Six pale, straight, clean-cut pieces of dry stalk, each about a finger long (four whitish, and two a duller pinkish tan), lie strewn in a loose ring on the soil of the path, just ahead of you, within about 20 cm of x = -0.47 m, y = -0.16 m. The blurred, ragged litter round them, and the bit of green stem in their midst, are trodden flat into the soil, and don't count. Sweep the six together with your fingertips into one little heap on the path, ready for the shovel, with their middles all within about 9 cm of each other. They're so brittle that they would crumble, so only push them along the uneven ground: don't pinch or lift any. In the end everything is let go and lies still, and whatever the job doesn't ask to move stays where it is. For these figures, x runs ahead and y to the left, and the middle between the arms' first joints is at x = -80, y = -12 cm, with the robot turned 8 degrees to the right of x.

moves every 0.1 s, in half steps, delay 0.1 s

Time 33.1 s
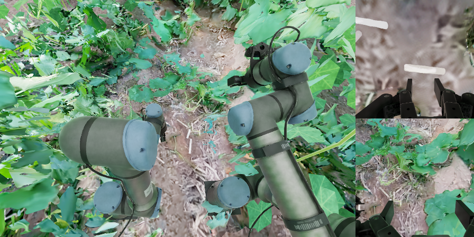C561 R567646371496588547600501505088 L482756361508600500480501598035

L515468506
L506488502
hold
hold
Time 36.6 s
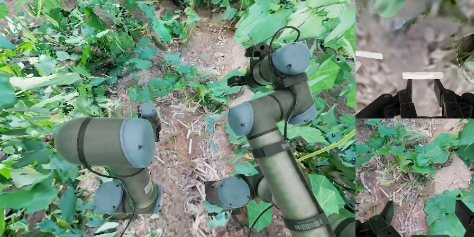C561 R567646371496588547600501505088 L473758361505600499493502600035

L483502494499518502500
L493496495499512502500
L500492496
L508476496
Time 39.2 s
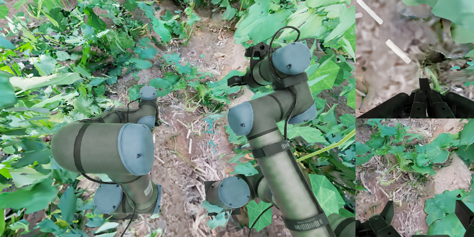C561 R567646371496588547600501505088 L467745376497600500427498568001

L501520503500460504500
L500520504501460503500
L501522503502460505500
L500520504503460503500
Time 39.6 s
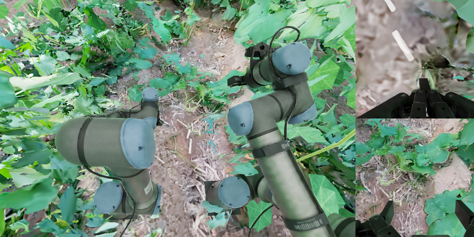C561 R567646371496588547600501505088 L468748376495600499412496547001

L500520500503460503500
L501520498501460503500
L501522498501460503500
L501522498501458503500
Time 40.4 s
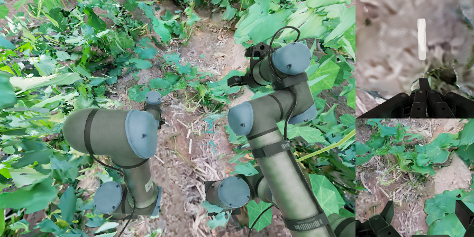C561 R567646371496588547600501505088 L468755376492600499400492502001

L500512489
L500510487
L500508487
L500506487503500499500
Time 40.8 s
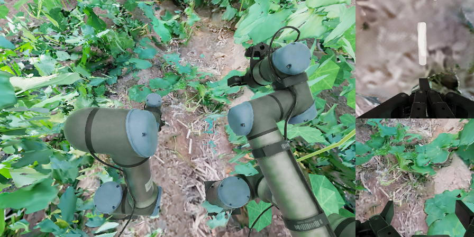C561 R567646371496588547600501505088 L468757375491600500400491502001

L500506487
L500504487
L500504487
L500502487502500501500
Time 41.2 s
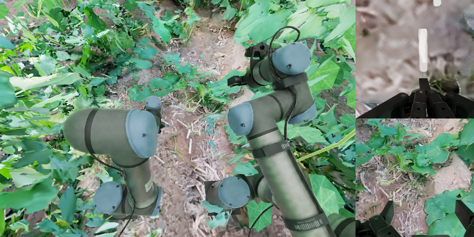C561 R567646371496588547600501505088 L468758373492600501400492502001

L500500487504500500500
L500498483
L499498480504500500500
L499498480
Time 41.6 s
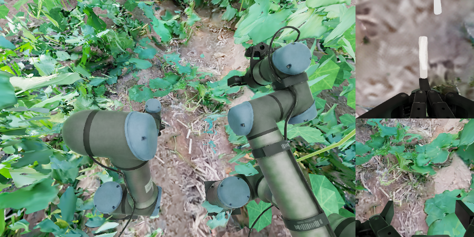C561 R567646371496588547600501505088 L468758370492600503400492502001

L500498483504500500500
L500500483
L500500483504500500500
L501500481
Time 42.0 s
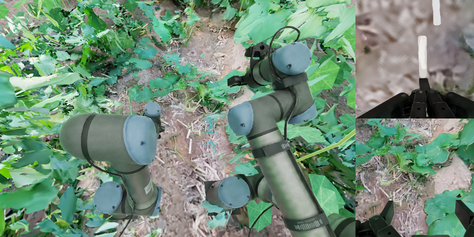C561 R567646371496588547600501505088 L467757367492600505400492501001

L501498481
L501500481504500501500
L500500483
L500500483
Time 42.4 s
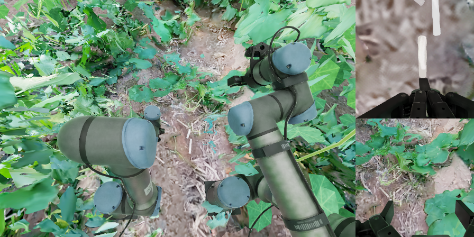C561 R567646371496588547600501505088 L467757363492599507400492501001

L500500483502500501500
L500500483
L500500483504500501500
L500500483
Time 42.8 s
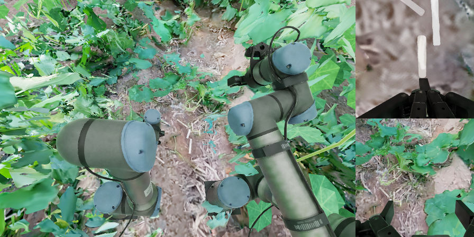C561 R567646371496588547600501505088 L467757360491599508400491501001

L501500481
L500500483502500501500
L500500483
L499500485
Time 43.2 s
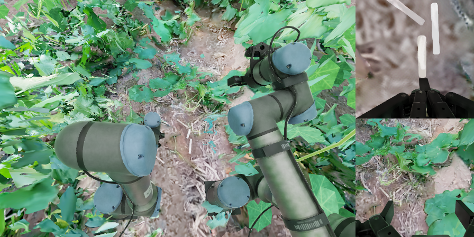C561 R567646371496588547600501505088 L467757357491599510400491501001

L500500489
L501494498
L500490504
L500474511
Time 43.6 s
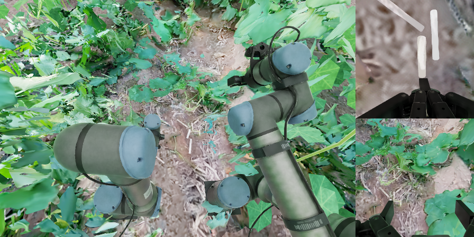C561 R567646371496588547600501505088 L467757356491599510400491501001

L501462515
L534448506500502500540
L564446494498506499540
L589442486496508499540
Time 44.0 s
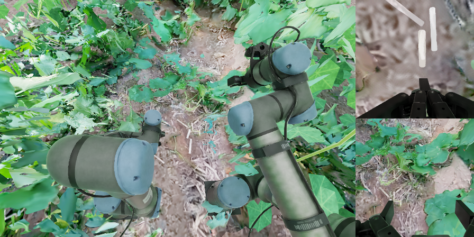C561 R567646371496588547600501505088 L470750357491599510400491502006

L587444486496508499540
L589444486497508497532
L587446486497508497520
L581448488495508496508
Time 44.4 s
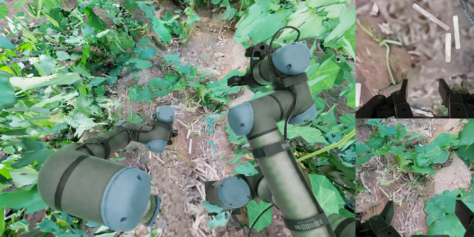C561 R567646371496588547600501505088 L486740354493599508401492507052

L580450487494508498500
L577452488495508496500
L575452488497508497500
L571456488497508497500
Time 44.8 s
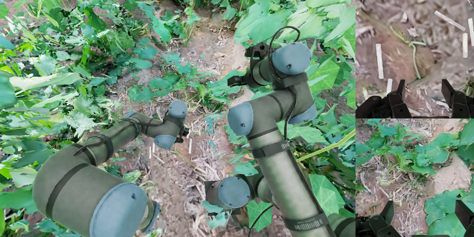C561 R567646371496588547600501505088 L500731352495600505401494512056

L566458489496508499500
L562462489494508498500
L557466490495508496500
L550470491495508496500
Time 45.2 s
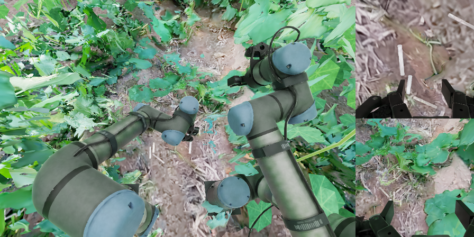C561 R567646371496588547600501505088 L512724350497600503402496518056

L544474491497508497500
L537478493496508499500
L533482493497508497500
L520490497
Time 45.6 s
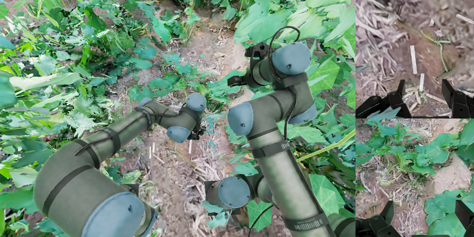C561 R567646371496588547600501505088 L520719348499600501403499522056

L509496499
hold
hold
L507510498500510500500
L515520499500522500500
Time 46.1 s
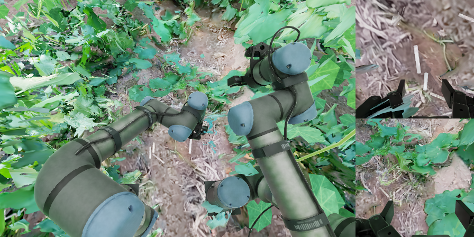C561 R567646371496588547600501505088 L521718348500600500403500524056

L518524498500528500500
L517528496500528500500
L515528495502528501500
L514528497502528501500
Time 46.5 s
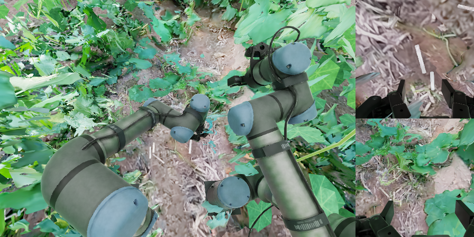C561 R567646371496588547600501505088 L524722348500600500408500540056

L513528499502528501500
L513530499500528500500
L512530496500526500500
L510528495500526500500
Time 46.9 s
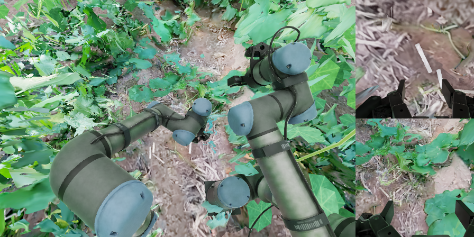C561 R567646371496588547600501505088 L527727348500600501417499555056

L510530495502528501500
L510530497502528501500
L510530497502528501500
L510530497500528500500
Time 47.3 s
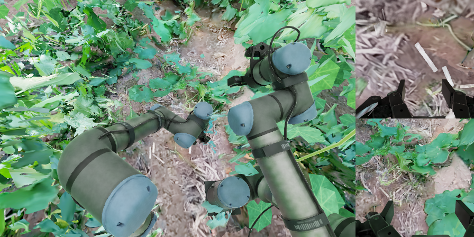C561 R567646371496588547600501505088 L529732347501600502427499569056

L508530496500528500500
L508530496500528500500
L508532496502528501500
L508530496502528501500
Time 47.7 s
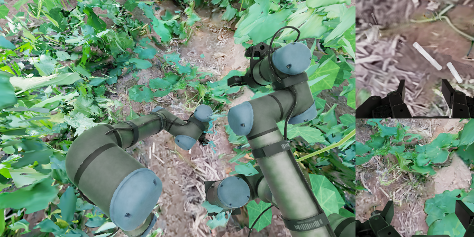C561 R567646371496588547600501505088 L530737347501600503441498580056

L505532498502528501500
L505532498502528501500
L505532498501526503500
L505530498501526503500
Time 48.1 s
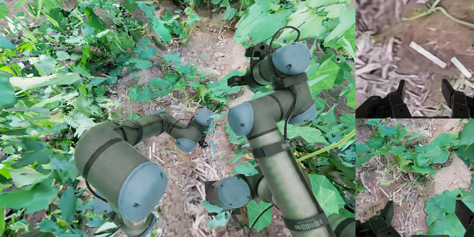C561 R567646371496588547600501505088 L532742347502600504456497590056

L505532498501528503500
L504530500502528501500
L501532496502528501500
L501532498502528501500
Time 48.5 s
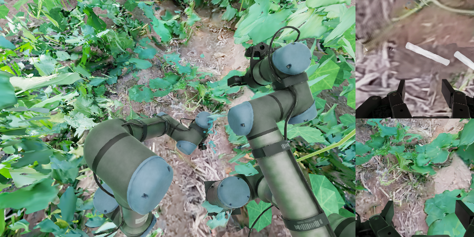C561 R567646371496588547600501505088 L533747347501600505472496596056

L501530498502528501500
L501530498501528503500
L501532498501528503500
L501532498501526503500
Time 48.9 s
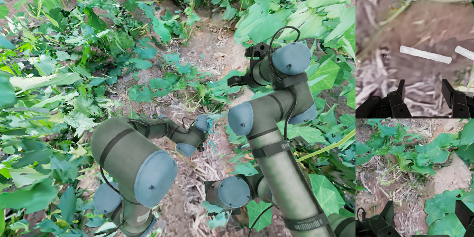C561 R567646371496588547600501505088 L533753347502600506489495599056

L499528497502530501500
L498526499502536501500
L496522499501526503500
L494518500499512502500
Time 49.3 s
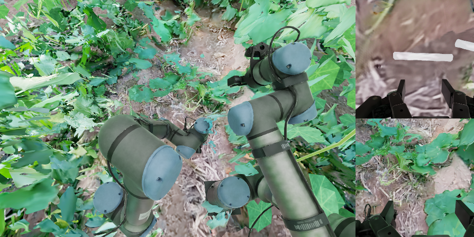C561 R567646371496588547600501505088 L533757347502600507509493599056

L492512499
L489512500
L489510500
L487510500499500502500
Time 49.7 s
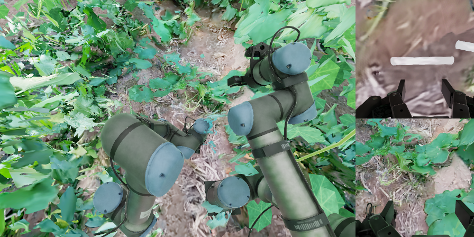C561 R567646371496588547600501505088 L532760347502600506512493599056

L487508500
L487508501500500504500
L485506501
L487504501
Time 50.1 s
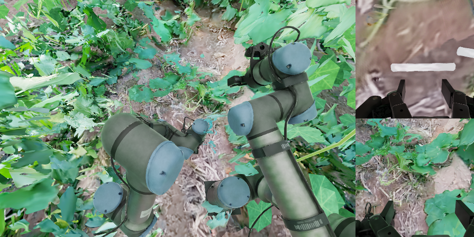C561 R567646371496588547600501505088 L530761347501600506512494599056

L487502501
L486500503
L482498504503484499500
L477496504503470499500
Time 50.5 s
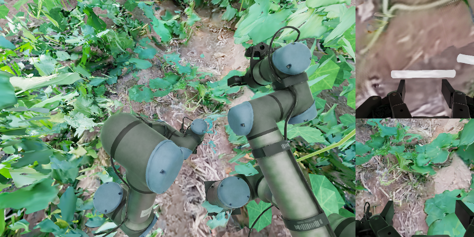C561 R567646371496588547600501505088 L527761347500600506511494599056

L474496505501462496500
L475496503501464496500
L477498500501478496500
L476498495501490498500
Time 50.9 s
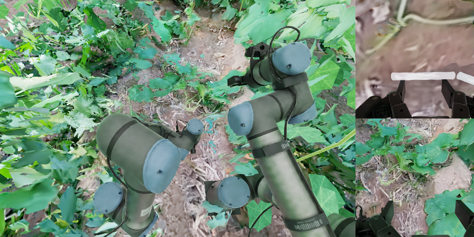C561 R567646371496588547600501505088 L523761348500600508490492599056

L476498495
L476498495501500496500
L478498496
L476498495501500496500
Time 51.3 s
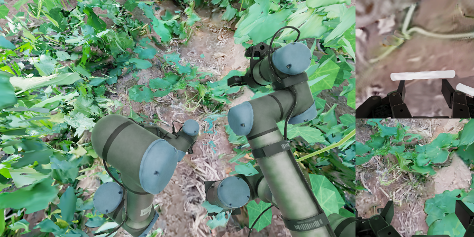C561 R567646371496588547600501505088 L519760347502600508488492599056

L477500493
L474500495500500496500
L476500495
L476498495500500496500
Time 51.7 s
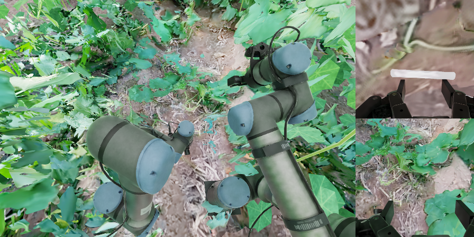C561 R567646371496588547600501505088 L515760346504600508488492599056

L478498496
L478498496500500496500
L478500496
L479500494
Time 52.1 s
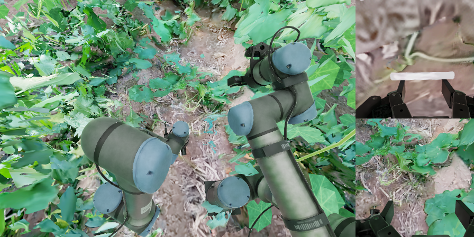C561 R567646371496588547600501505088 L511760346506599508488493599056

L484500496
L486500497
L486500497501500498500
L484500496
